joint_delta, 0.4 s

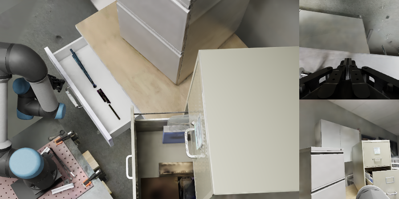R joints -135 -38 135 -219 -111 210, 313 380 -105, 60 9 -79, -15 99 0, 1. Camera 196 -540 1645, 22 30 -93, 80 -60 0

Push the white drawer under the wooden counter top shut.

R434499451530535442499
